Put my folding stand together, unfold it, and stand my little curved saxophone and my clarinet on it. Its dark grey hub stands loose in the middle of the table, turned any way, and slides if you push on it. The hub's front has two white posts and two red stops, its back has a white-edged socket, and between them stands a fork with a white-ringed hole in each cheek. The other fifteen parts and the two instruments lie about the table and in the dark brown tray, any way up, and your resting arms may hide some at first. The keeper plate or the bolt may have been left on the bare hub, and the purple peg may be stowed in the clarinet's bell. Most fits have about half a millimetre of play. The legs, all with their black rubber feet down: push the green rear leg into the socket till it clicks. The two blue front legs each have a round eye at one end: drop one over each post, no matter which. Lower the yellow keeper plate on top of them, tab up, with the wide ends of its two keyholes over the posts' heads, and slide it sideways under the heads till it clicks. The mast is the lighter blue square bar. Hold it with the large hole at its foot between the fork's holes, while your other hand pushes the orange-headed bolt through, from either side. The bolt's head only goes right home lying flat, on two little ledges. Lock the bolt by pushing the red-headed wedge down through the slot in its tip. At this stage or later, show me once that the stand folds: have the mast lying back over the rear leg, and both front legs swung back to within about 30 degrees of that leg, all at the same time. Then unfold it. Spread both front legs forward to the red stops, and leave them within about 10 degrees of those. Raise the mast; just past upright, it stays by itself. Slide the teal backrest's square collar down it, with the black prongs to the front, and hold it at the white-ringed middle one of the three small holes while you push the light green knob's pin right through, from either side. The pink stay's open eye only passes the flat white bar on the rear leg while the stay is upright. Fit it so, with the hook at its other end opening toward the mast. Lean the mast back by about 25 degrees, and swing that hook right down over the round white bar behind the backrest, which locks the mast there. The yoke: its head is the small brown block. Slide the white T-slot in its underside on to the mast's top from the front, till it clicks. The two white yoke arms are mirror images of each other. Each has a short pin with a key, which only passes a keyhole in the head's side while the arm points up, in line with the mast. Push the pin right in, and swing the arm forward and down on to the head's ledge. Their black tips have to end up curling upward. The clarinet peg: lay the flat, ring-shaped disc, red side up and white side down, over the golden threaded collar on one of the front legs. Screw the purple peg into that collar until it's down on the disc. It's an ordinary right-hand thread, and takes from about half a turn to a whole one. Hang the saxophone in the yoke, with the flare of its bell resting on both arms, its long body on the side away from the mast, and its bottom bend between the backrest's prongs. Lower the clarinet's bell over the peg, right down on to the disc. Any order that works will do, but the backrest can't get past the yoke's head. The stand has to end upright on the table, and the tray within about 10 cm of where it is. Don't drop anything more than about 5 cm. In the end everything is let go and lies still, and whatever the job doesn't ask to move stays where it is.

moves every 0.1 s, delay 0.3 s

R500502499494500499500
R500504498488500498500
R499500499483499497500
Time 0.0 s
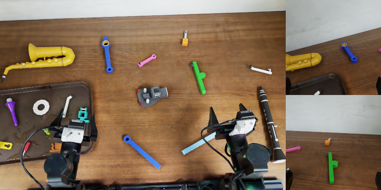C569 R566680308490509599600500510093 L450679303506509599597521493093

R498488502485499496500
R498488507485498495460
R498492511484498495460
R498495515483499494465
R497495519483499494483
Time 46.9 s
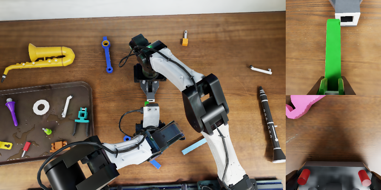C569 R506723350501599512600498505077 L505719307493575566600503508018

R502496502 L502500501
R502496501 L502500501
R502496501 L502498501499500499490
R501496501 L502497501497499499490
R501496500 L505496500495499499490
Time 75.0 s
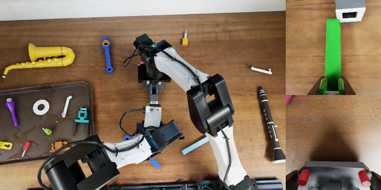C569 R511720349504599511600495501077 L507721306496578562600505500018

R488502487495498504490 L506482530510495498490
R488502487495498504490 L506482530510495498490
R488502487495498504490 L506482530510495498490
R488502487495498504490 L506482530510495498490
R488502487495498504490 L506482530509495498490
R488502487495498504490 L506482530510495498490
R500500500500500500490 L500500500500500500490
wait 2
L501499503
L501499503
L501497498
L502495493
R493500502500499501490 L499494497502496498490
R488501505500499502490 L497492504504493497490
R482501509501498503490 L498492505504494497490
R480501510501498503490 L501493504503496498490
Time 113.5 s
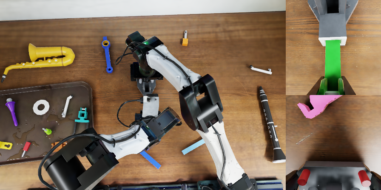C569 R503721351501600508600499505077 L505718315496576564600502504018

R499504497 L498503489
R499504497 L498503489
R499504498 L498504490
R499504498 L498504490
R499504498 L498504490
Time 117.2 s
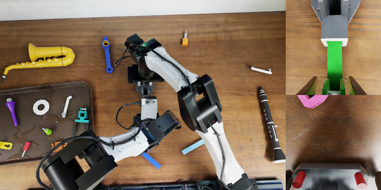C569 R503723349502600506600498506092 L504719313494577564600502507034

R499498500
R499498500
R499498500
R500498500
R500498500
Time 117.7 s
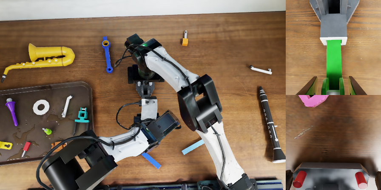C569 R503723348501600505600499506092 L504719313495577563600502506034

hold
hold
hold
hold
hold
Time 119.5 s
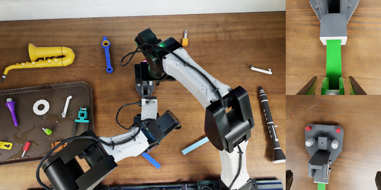C569 R510700341494598517599504511092 L504719313494578563600502506034

R539489485508494497500 L503473488503499498500
R538492484507494497500 L503472490503498498500
R540493484506494497500 L495473506501497497506
R540494484506494497500 L486475522499496496506
R538495484505494497500 L480478529496496497500
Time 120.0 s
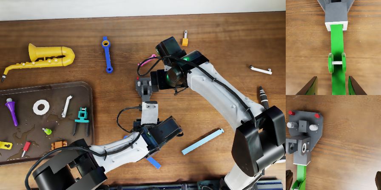C569 R524695333492596526599504516092 L504714305493580560600505505034

R536495484505494498500 L477483532495498498500
R535495483505493498500 L479487534495501498500
R534495482505493499500 L480489535495502499500
R533494482505493499500 L480491535494503500500
R533494482505492499500 L481495535494504500500
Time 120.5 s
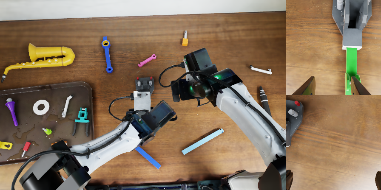C569 R540690326491593535598502520092 L497706314491582557599502513039

R532495482504492499500 L480500535494504501500
R529495483504492499500 L479504534493504501500
R526496483503491500500 L480503535493504501500
R524498483502491500500 L480503535494504500500
R513501489500492500500 L480504536494504500500
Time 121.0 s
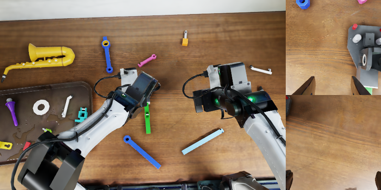C569 R555684318489588545597500523092 L488702329491585552599500516039

R503505494498493500500 L480505536494503500500
R498508497496494500500 L480506536494503500500
R499509498495497500500 L480507536495503499500
R500509498495498500500 L480508537495503499500
R501508499495499500500 L480509537495503499500
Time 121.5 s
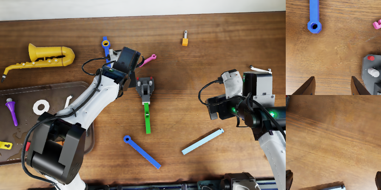C569 R562681314486585550596499529092 L479702344491588546598501518039

R501508500496499500500 L480511536494503499500
R500505501 L482512534495502499500
L484512530495502499500
L487511524496502499500
L491509515497503499500
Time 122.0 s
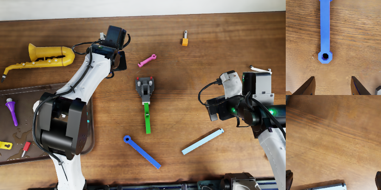C569 R562683313485587547595500531092 L470704360491591540598501519039

L492510512497502500500
L493511511497502500500
L492513512497501500500
L491513509497501499500
L492512509497501499500
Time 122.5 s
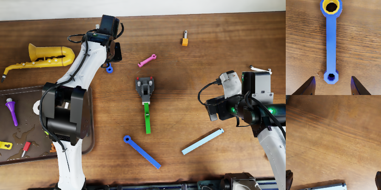C569 R562683313484587546595501531092 L466705368491592537598501519039

L492511508497501499500
L493511509497502500500
L493512508497502500500
L494510506
L494509503
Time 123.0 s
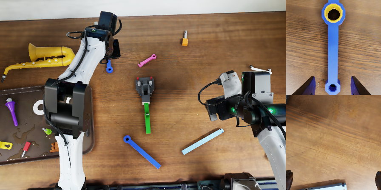C569 R562683313484587546595501531092 L464708371491593535598501520039

L495508501
L495507501
L496508501
L496508501
L496507500
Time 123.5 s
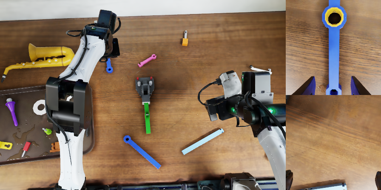C569 R562683313484587546595501531092 L464708373491594534598502520039

L498504500
hold
hold
hold
hold
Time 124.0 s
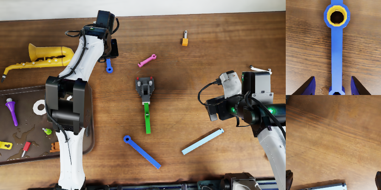C569 R562683313484587546595501531092 L463710373492594533598502519039

hold
L500509504
L500517507
L499517506
L499517506
L499512507501500499500
L500512507
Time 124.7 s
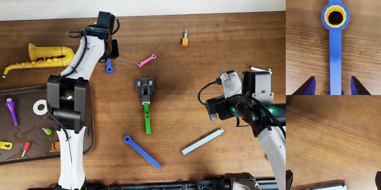C569 R562683313484587546595500531092 L463714374492594532598502518039

L500508506
L500506506
L500505506
L499505506
L499506505
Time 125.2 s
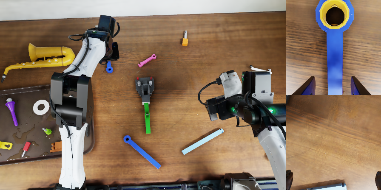C569 R562683313484587546595500531092 L463719375493595531598502518039

L499507505
L499506505
L499504504
L499501504
L500499504
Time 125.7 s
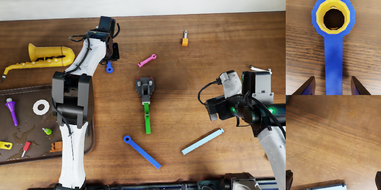C569 R562683313484587546595500531092 L463722376493595531598501518039

L500499503
L500499503
L500500502
hold
hold
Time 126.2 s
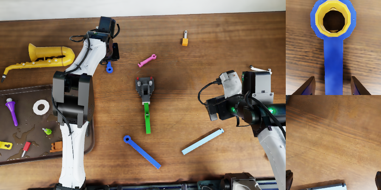C569 R562683313484587546595500531092 L462723377493595532598501518039

hold
L499500500499500500468
L499500499499500500468
L500500499499500500485
L500500498499500500491
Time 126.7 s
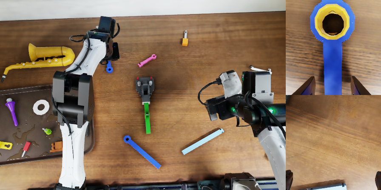C569 R562683313484587546595500531092 L463723378493594533598501518030

L500500499499500500491
L500500499499500500491
L500501499
hold
hold
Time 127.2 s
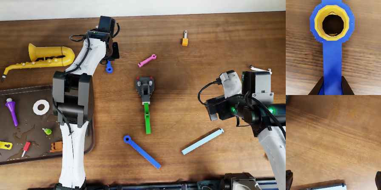C569 R562683313484587546595500531092 L462723378493594532598501518016

hold
R509493495500506500500 L500489500
R518486490500512500500 L499478500
R528484490502517500500 L508467498502503500490
R534483493504519499500 L517460496504506500490
R529489495502515499500 L519460495504507500490
R532494495501515499500 L524453494506513499490
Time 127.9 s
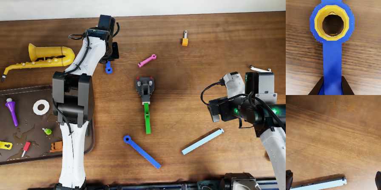C569 R565682311487588545597502525092 L462721376493595529598502518016

R537497494501516499500 L531450492507518499490
R530497495501513499500 L528458491506517499490
R528497494501512499500 L531464484504519500490
R530496493502513498500 L534470478502522500490
R523496495502510498500 L540471473502525500490
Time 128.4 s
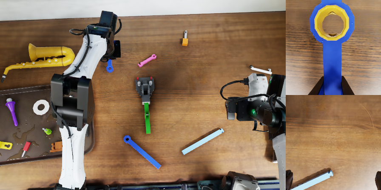C569 R579679309498588548600501502092 L467713374496595530600502507016

R511496497502505498500 L544469472503526500490
R503496499 L534472479503520499490
R503496499 L534474479503519499490
R503496499 L536477474503520499490
R502496499 L530480476502517500490
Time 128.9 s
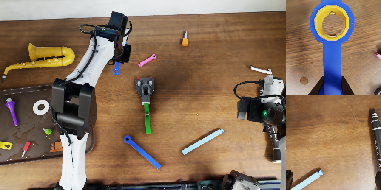C569 R587679307504588547599501489092 L479706367504595530598502481016

R502497500 L536478475503519499490
L538479473503520499490
L533480475503518499490
L536481474503519498490
L537483472503519498490
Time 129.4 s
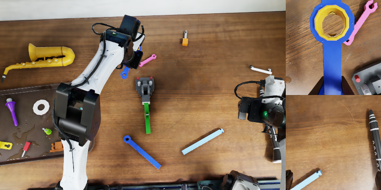C569 R587678307506587548599500488092 L490704360510595528592502461016

L534484474503517498490
L537484473504519498490
L539485472504520498490
L534485475504518498490
L536487474503519498490
